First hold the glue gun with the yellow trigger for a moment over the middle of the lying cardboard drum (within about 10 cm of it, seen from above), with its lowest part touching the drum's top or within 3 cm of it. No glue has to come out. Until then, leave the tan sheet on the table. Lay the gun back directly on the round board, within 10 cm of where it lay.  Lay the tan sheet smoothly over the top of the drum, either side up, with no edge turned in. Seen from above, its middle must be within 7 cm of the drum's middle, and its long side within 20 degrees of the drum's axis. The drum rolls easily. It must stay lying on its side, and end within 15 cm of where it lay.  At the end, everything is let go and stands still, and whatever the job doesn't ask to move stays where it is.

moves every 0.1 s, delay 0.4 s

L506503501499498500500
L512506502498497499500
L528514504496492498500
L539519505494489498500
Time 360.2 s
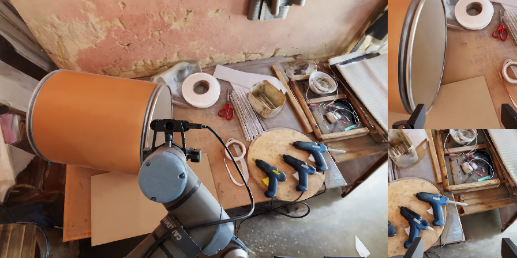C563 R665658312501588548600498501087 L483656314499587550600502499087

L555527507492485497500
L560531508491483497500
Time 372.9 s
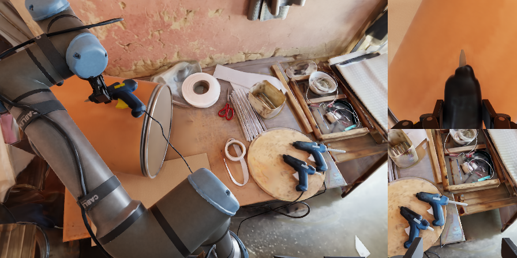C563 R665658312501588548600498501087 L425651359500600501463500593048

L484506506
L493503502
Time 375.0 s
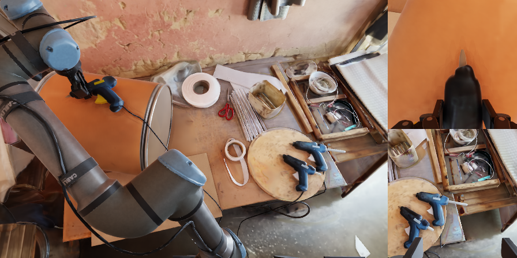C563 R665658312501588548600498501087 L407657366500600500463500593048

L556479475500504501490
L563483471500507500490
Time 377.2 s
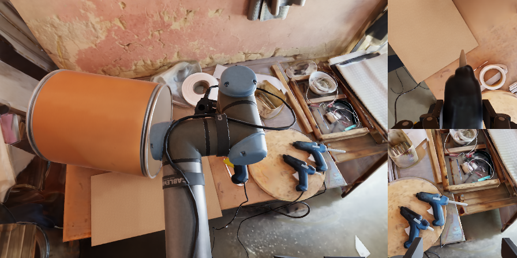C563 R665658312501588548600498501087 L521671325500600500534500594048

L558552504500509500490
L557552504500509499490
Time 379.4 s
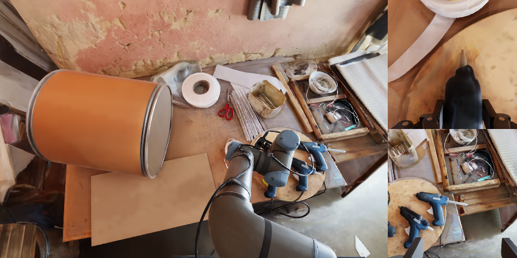C563 R665658312501588548600498501087 L581758330500600500562500579048

hold
hold
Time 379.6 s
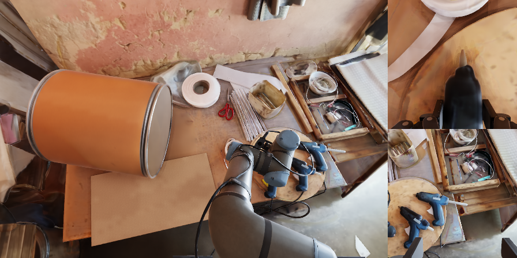C563 R665658312501588548600498501087 L581759330500600500562500579048

hold
L500499500500500500522
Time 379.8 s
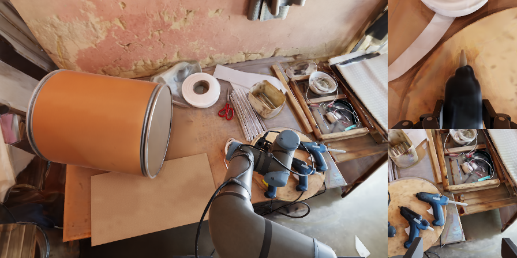C563 R665658312501588548600498501087 L581759330500600500562500579048

L500498500500500500522
L500492500500500500522
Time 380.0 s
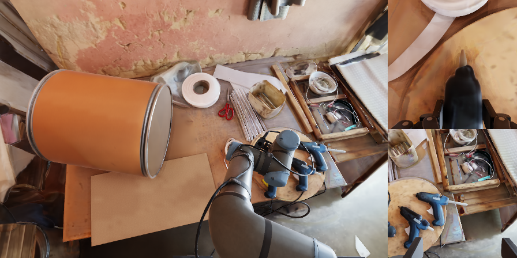C563 R665658312501588548600498501087 L581759330500600500562500579048

L500486500500500500515
L500466500
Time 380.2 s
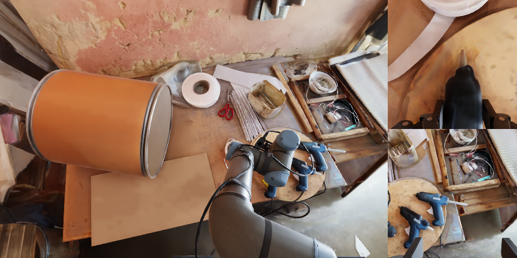C563 R665658312501588548600498501087 L581759330500600500562500579048

L500452500
L492440497501498500500
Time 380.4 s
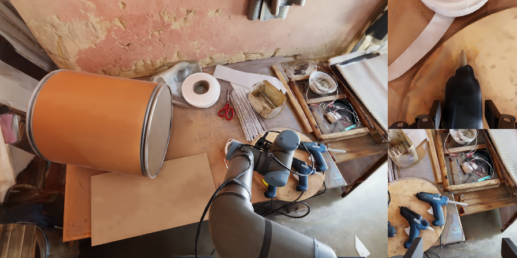C563 R665658312501588548600498501087 L581758330500600500562500579062

L484442493501496500500
L464454484500491500500
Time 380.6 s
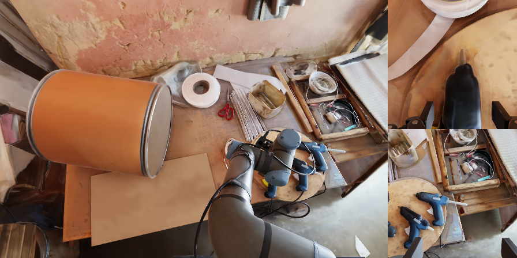C563 R665658312501588548600498501087 L581755330500600500562500579070

L451468478500488500500
L437483471500485500494
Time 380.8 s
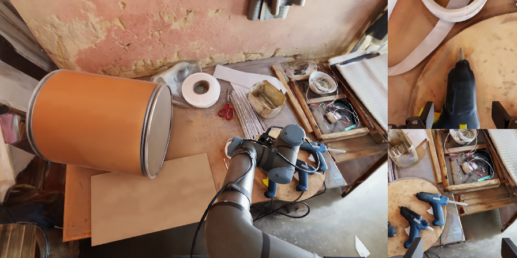C563 R665658312501588548600498501087 L581746330500600500562500579070

L434488469500484500494
L430492467500484500492
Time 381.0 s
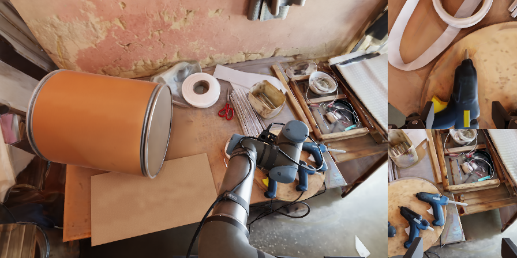C563 R665658312501588548600498501087 L577735328500600500559500581070

L431493467500483500500
L431494466500484500495
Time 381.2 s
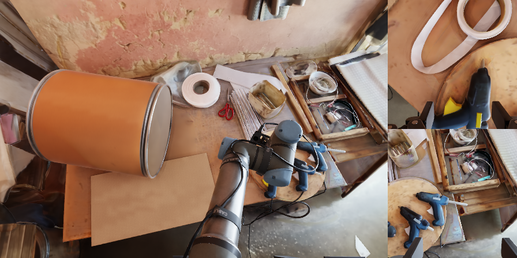C563 R665658312501588548600498501087 L570731325500600500554500584070

L432496466500484500500
L431498465500485500495
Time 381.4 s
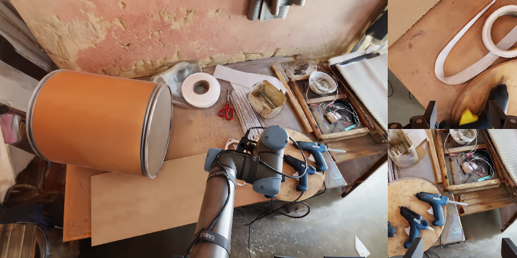C563 R665658312501588548600498501087 L555728318500600500543500590064

L432500465500485500500
L432503464500485500495
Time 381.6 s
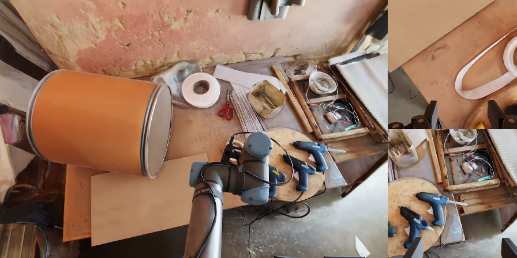C563 R665658312501588548600498501087 L542727312500600500533500594062

L433505464500486501500
L434509463500487501495
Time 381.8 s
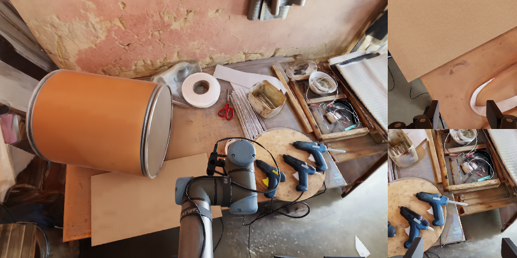C563 R665658312501588548600498501087 L529726306500600500523500597059

L435511462499488500500
L436515461499488500495
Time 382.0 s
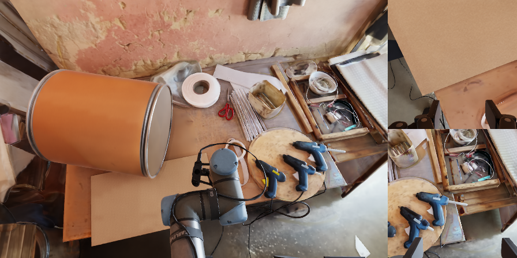C563 R665658312501588548600498501087 L517726299500600500514499599056

L436517461500489500500
L438521461500490500494
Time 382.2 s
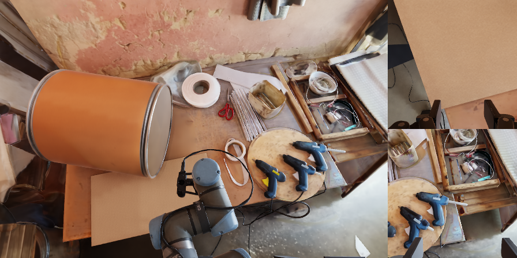C563 R665658312501588548600498501087 L504727293500600501505499600054

L440523461500491500500
L450523466500493500500
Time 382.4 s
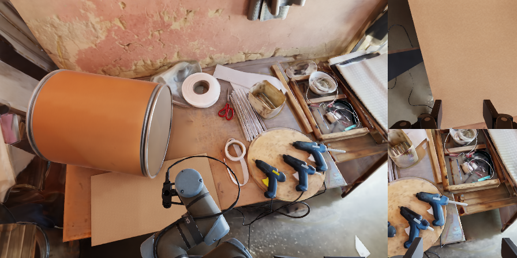C563 R665658312501588548600498501087 L492729286500600500497500600051

L458521470500494500500
L473515480500496500500
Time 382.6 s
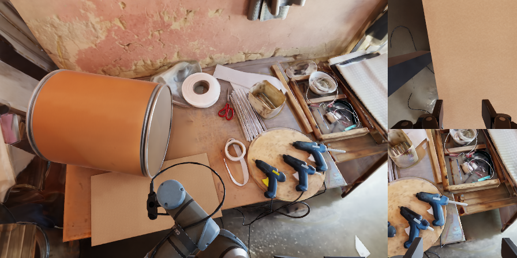C563 R665658312501588548600498501087 L483732281500600500491500600049

L482511486
L493505494
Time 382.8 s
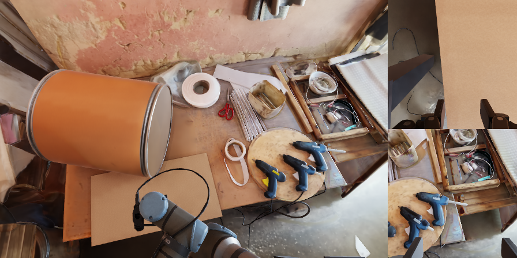C563 R665658312501588548600498501087 L470737272500600500484500599045

L497503497
hold
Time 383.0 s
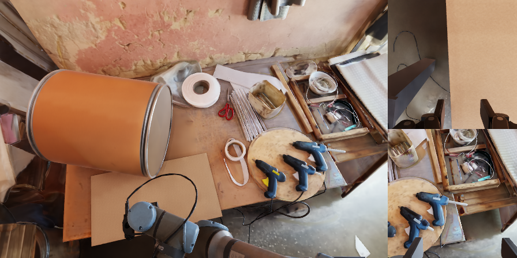C563 R665658312501588548600498501087 L462740267500600501481499598045

hold
hold
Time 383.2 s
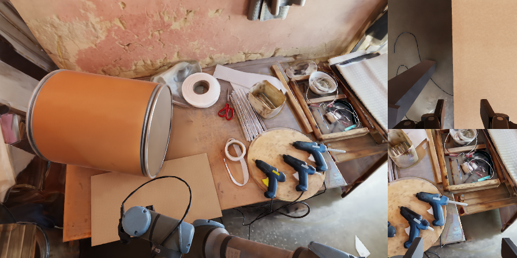C563 R665658312501588548600498501087 L460741265499600501480499598045

hold
L501507499
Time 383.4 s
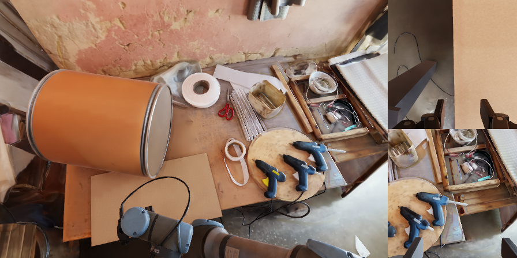C563 R665658312501588548600498501087 L459742265499600501480499598045

L501513499
L501526499
L501535498
L502537498
L501532499
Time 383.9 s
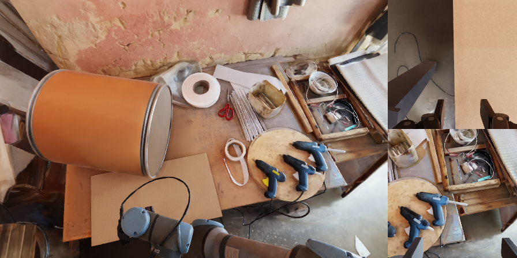C563 R665658312501588548600498501087 L459743265499600500480499598045

L500521500
L500514500
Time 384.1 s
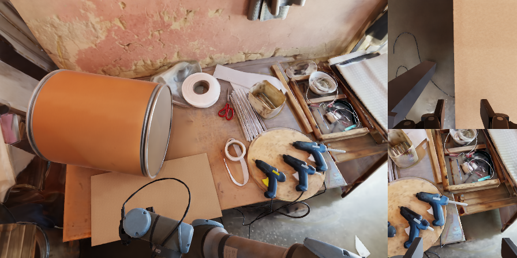C563 R665658312501588548600498501087 L459748264499600501480499598045

L500506500500500500460
L501503500500500500460
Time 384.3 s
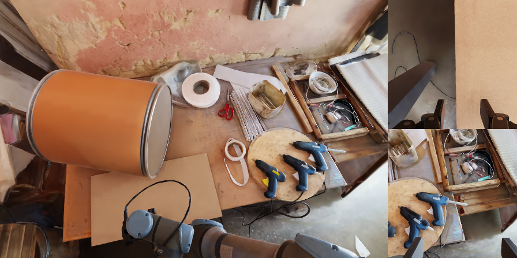C563 R665658312501588548600498501087 L459755264499600500480499598045

L501500500500500500460
L501500500500500500473
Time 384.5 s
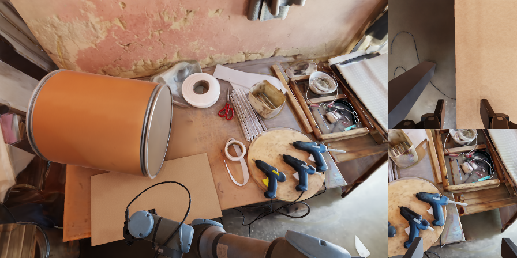C563 R665658312501588548600498501087 L459759264499600500480499598045

L500500500500500499490
L500500500500500499491
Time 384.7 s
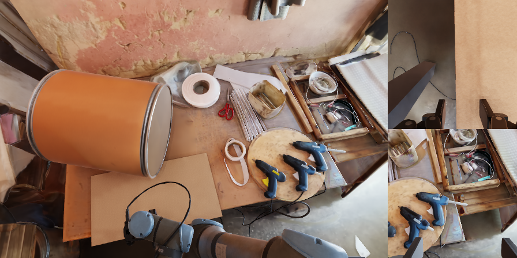C563 R665658312501588548600498501087 L459760264499600500480499598035

L500500500500500500491
L500500500500500500491
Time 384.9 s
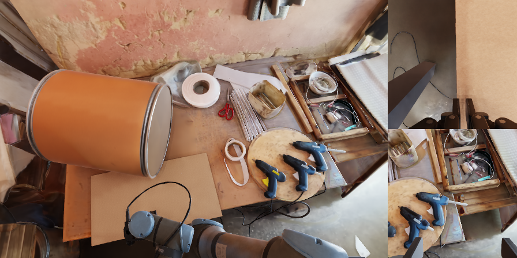C563 R665658312501588548600498501087 L459760264499600500480499598010

hold
hold
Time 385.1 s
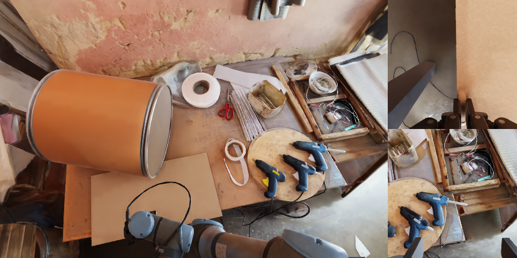C563 R665658312501588548600498501087 L460760264500600500480500598009

hold
hold
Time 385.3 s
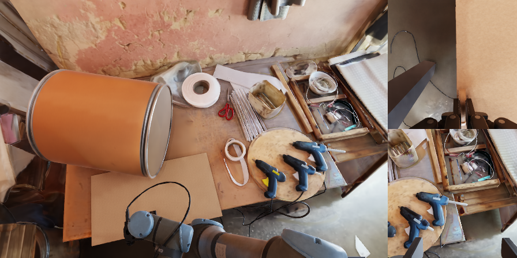C563 R665658312501588548600498501087 L460760264500600500480500598009

hold
hold
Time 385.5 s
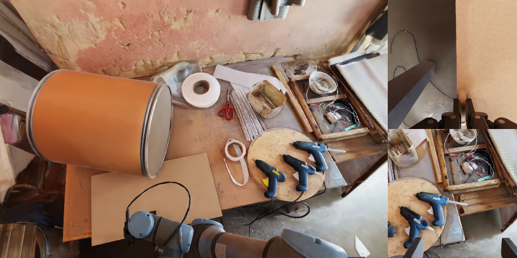C563 R665658312501588548600498501087 L460760264500600500480500598009

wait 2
L500500500500500500517
L500501500500500500517
L500502500500500500517
L500503500500500501506
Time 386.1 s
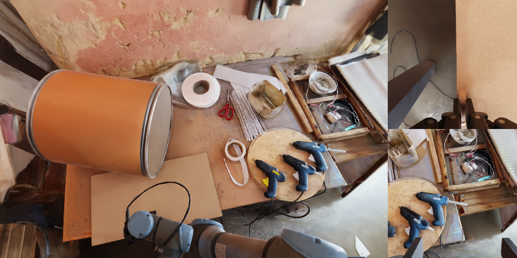C563 R665658312501588548600498501087 L460760264500600500480500598009

L501503500500500500474
L501502500500500500474
